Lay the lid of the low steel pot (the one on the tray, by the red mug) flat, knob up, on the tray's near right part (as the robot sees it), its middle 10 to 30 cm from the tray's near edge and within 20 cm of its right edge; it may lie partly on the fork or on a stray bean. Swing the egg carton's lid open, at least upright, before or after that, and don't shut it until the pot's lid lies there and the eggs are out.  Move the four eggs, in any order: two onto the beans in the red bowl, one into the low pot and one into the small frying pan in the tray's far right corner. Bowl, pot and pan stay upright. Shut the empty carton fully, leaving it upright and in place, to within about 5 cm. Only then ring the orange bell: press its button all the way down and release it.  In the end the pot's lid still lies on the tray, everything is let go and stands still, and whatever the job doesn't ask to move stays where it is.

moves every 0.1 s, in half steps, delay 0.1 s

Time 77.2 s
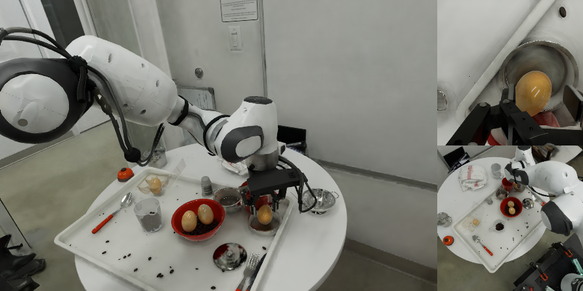C528 R513640403501600501401501486054e425521341

R407418525494484503500
R415444509492486503500
R411456507492486501500
R413458505492486501500
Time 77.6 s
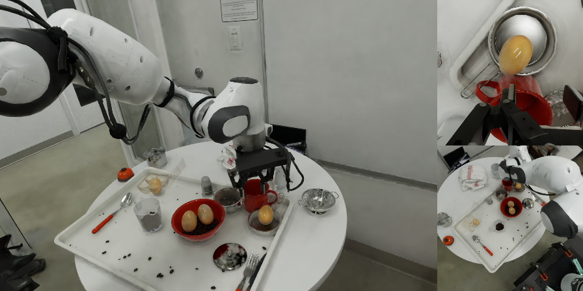C528 R505630411500600503402501480054e421512343

R411456509494484499500
R427460503494488499500
R425458505494486499500
R423458508494486497500
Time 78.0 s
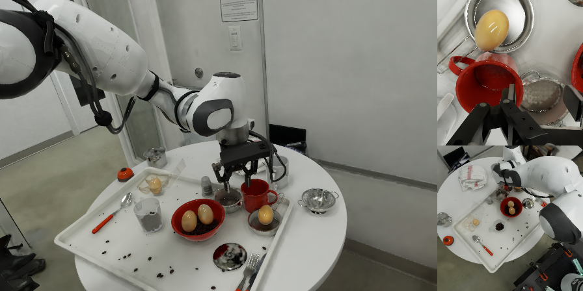C528 R494627416499600502404499474054e417506345

R414458513494484497500
R429464505494488497500
R427464507494488497500
R425464508494488497500
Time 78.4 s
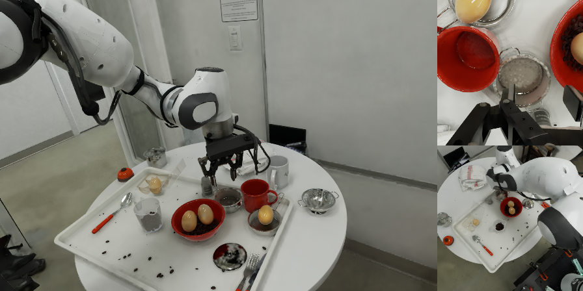C528 R484624422498600502406499467054e412502346

R418462514494486495500
R433466505494490495500
R431468507494490495500
R427468509494490495500
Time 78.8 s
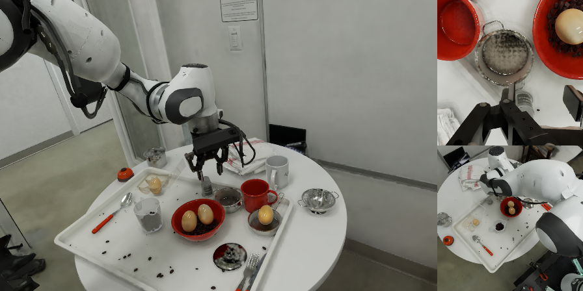C528 R474622428498600502408499460054e408498348

R420468514494488495500
R435470506494492495500
R433472509496492496500
R431472511496492496500
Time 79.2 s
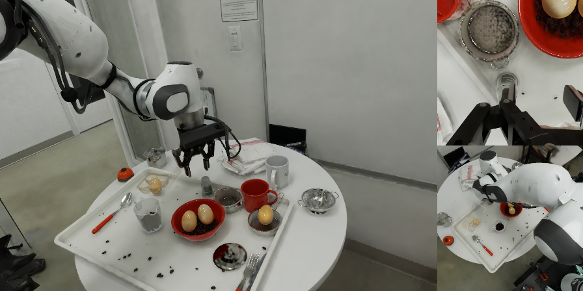C528 R465620433498600502411499454054e405496349

R422472514494490495500
R439474506494492495500
R435476509494492495500
R433480511494492495500
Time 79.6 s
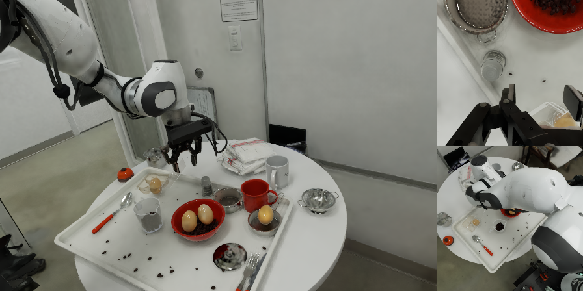C528 R453619439498600502414499448054e400495350

R424480514494490495500
R439482506494492495500
R437484508494492495500
R437488510495492493500
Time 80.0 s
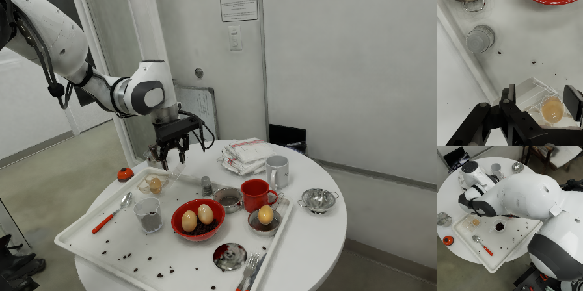C528 R443619445497600502418499443054e397495352

R428492517495490493500
R445492509495492493500
R442502512495492493500
R444514516494492495500
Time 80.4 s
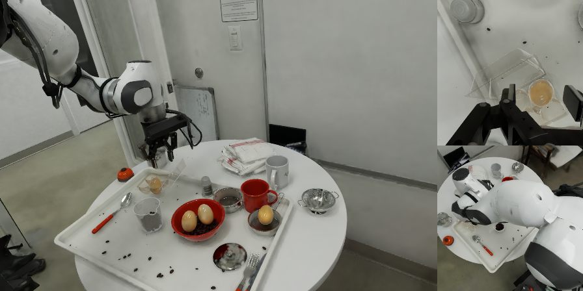C528 R432618450498600502422499438054e393495354

R442522520496490496500
R456522518497492494500
R470528515497494494500
R485532511497496494500
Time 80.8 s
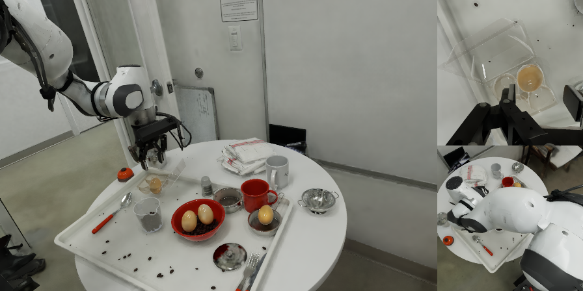C528 R423622453497600501426498433054e391497356

R493534509497496494500
R499532508497496494500
R499526506499496492500
R499520506499496492500
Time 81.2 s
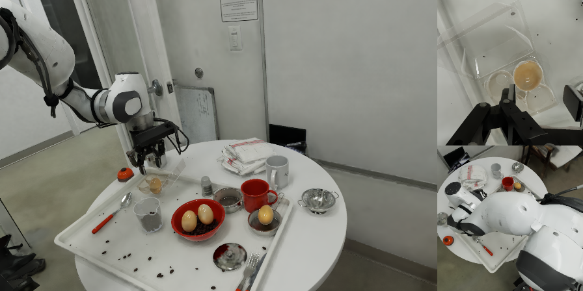C528 R420627455497600500427498431054e390500358

R500514504499496494500
R500512504499496494500
R500512504499496494500
R502512504497496494500
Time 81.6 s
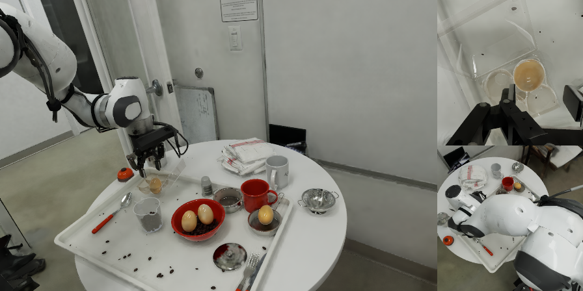C528 R419630455497600501428499430054e390502359

R502508502497496494500
R504502500497498494500
R506498499497498494500
R508496497497498494500
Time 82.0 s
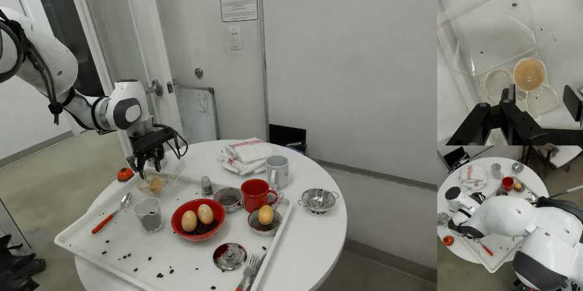C528 R418632456497600501429499430054e390504360

R508494497497498494500
R509494495497498494500
R507496495
R505496494
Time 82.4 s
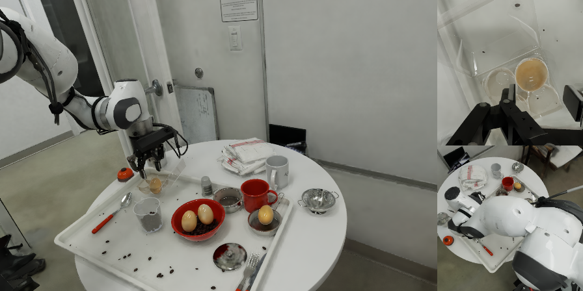C528 R418632457499600501430500429054e390504360

R503496494
R503496494
R501496494
R500496496
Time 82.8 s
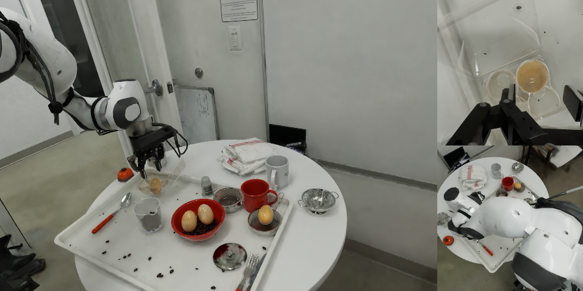C528 R419632456500600500430500429054e389504360

R500496496
R498496496
R498498498
hold
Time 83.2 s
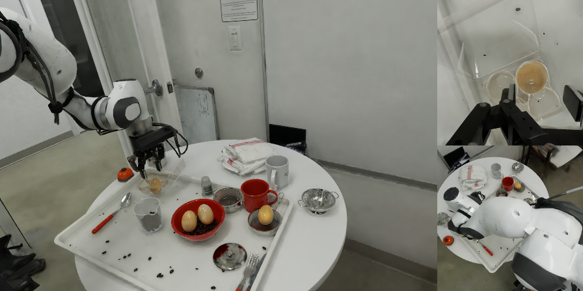C528 R419632456500600499429500429054e389504361

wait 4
R500516500
R500532500
R500544500
R502552502
R503552506
R505548513
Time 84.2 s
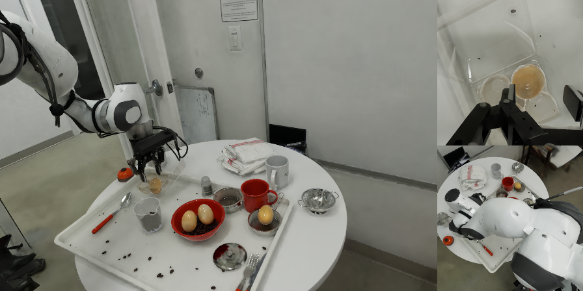C528 R418635454500600498429498429054e389505361

R506542517
R508538519506500499500
R508538521506500499500
R508538521508500499500
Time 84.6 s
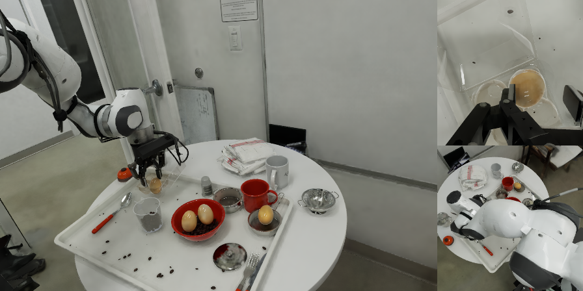C528 R418639454499600497429497429054e390508362

R508534521508500499500
R508528519506500499500
R508522517506500499500
R508518517506500499500
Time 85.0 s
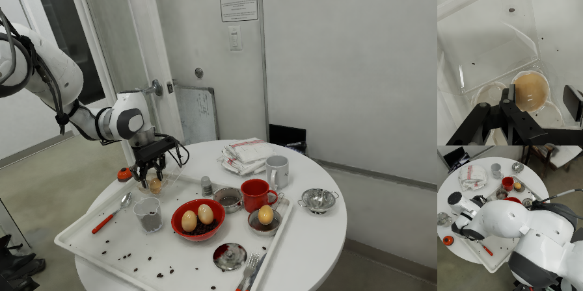C528 R418641454499600497429497429054e390510363

R506518517506500499500
R507518515506500499500
R507516513
R505514509
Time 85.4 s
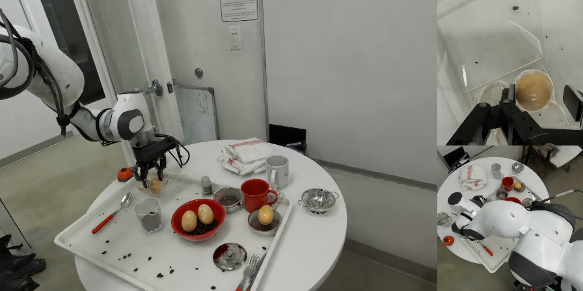C528 R419642455500600498429499429054e390511363

R503506506
hold
hold
R500496500
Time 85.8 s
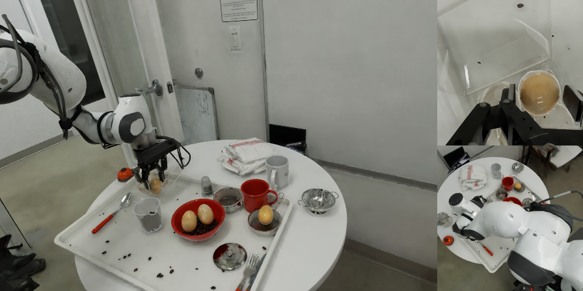C528 R419644457500600500429500429054e390512363

R500498498
R498498496
R498498496
R498498496
R498498496
R498498496
R496498496
R496496496500500502460
R496494496500500502460
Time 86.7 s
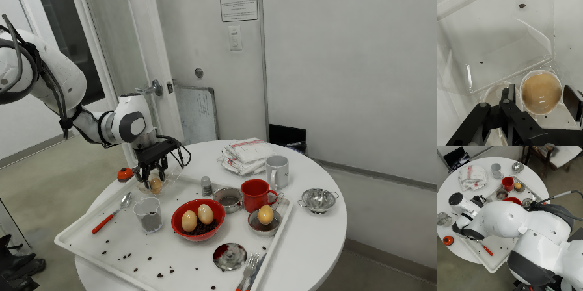C528 R420644457500600500429500429052e390512363

R496494496500500502460
R496494496500500502460
R492448497500500502460
R490400497500500502460
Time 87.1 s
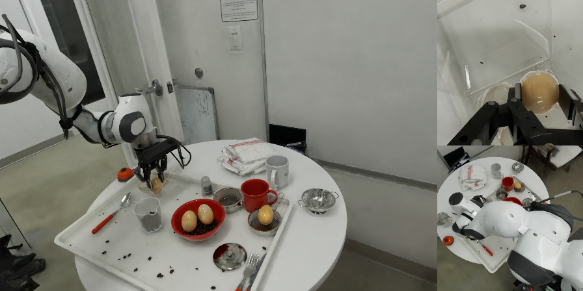C528 R420643457500600500429500429042e390511363

R499358492
R506334481
R534340461
R560356446
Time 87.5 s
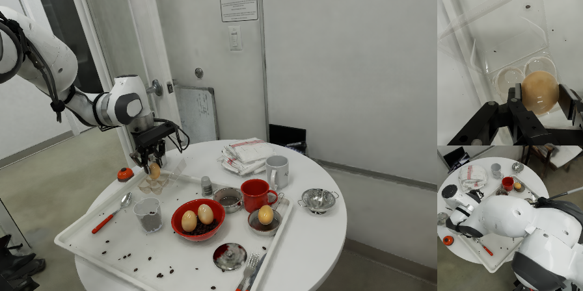C528 R422626459501600502429502430042e390503360

R575402437
R579438438
R574466441
R546484458
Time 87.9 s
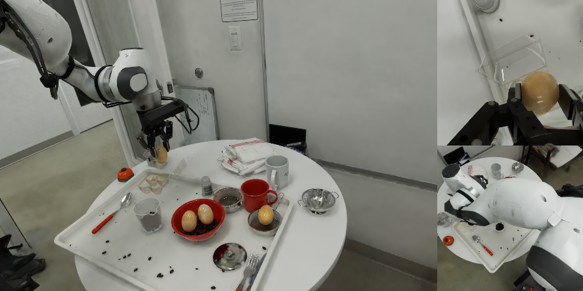C528 R435610452501600501429502430042e393493353

R546492462
R552496465
R564496462
R554496467
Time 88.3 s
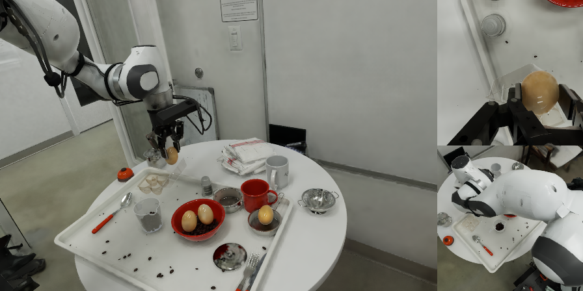C528 R445609447501600501429501430042e397492350

R558502468
R561508470
R569514471
R556514480
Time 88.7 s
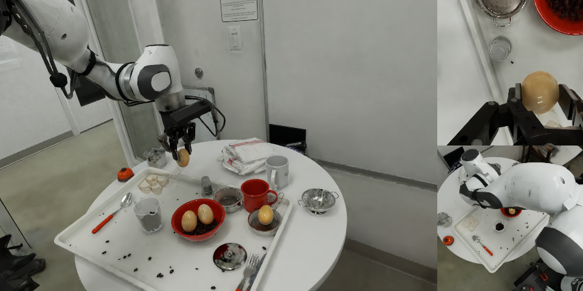C528 R455609441501600500429501430042e400492348

R560524482
R564530484
R574536483
R561532490
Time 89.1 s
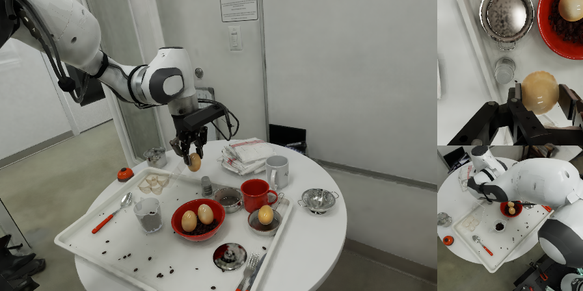C528 R465612435501600500429501430042e404494347

R563538492
R565544492
R567550493
R557544496
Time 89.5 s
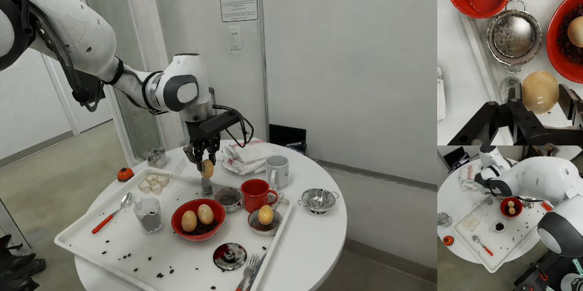C528 R474617431501600500429500430042e409498347

R548546499
R536546506
R527544509
R523540510
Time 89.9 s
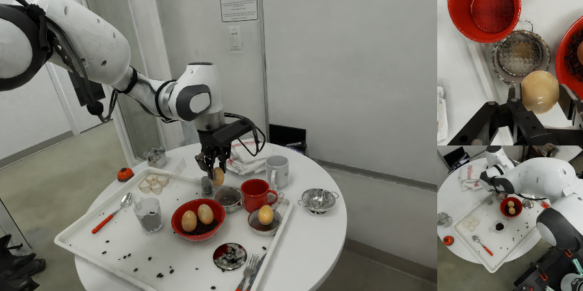C528 R481623428500600499429500430042e413504347

R521534512
R521528512
R521524512
R519522512
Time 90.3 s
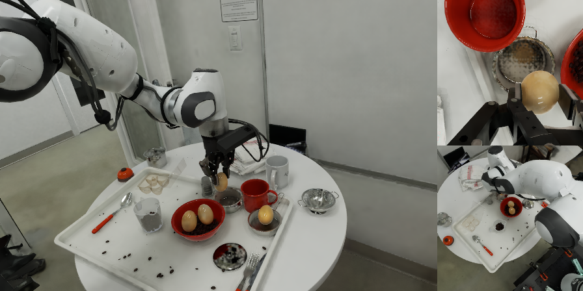C528 R483627427500600499429499430042e415508348

R517522512
R517524510
R515520512
R511514513
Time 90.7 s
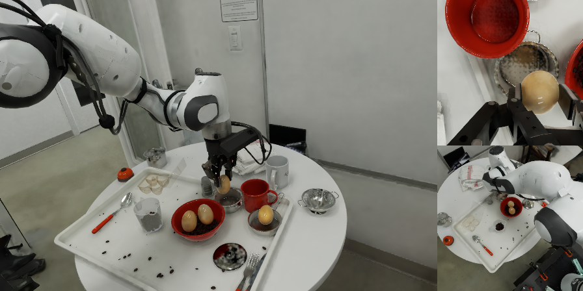C528 R485630427500600499429499430041e416510348

R509510513
R507506515
R507506513
R507506513
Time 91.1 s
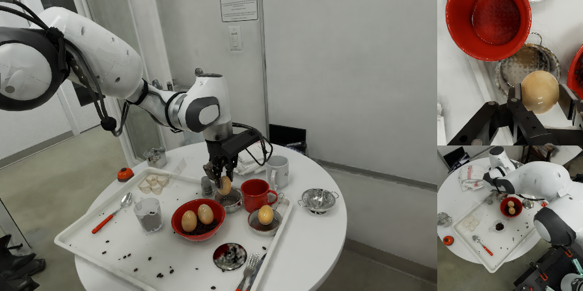C528 R485630427500600499429499430041e416511348

R505506511
R503506506
R500504504
hold
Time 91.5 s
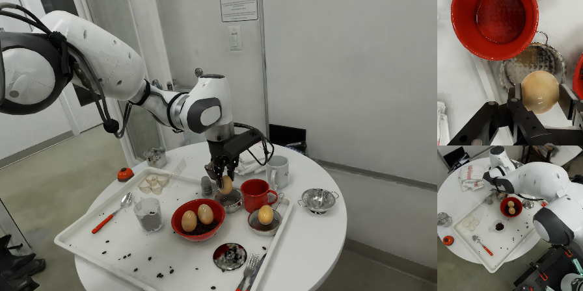C528 R486631428499600501429500430041e416513348

hold
hold
R498498498
R498498496
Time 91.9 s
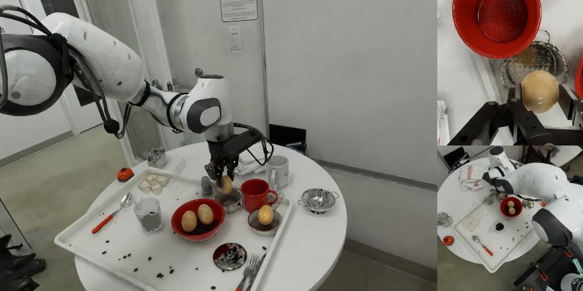C528 R486631429500600500429500429041e416513349

R498498496
R498498496
R498498496
R498498498
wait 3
R498516498
R498532498
R498544498
R498550500
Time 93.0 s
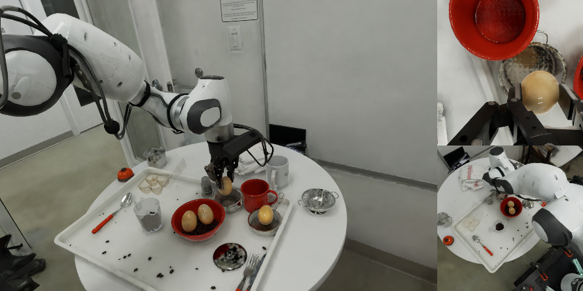C528 R486633428499600499429499429041e416514349

R502546502
R507540509
R511532511504500496490
R511530513505500494490
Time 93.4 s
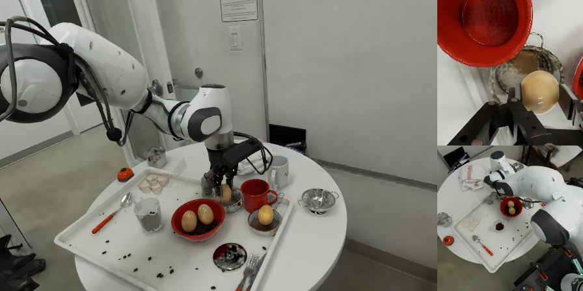C528 R484638427498600498429497429041e416517349

R511530513505500494490
R511530513505500494490
R511526513505500494490
R511520513505500494490
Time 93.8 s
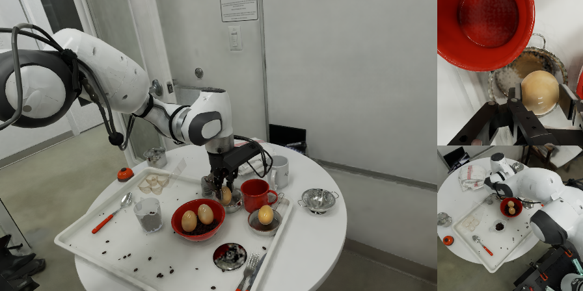C528 R484641427498600498429497429041e417519350

R511514513505500494490
R511512513505500494490
R511510513504500496490
R511510511504500496490
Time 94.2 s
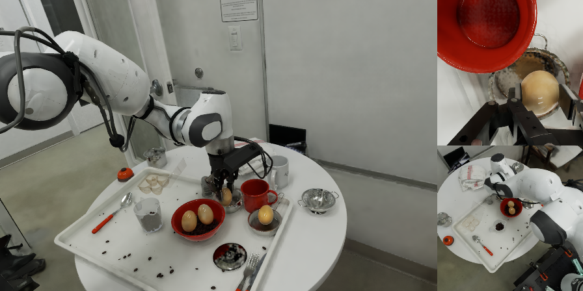C528 R484642427498600498429497429041e417520350

R507510509
R505508507
R504506502
R502502502
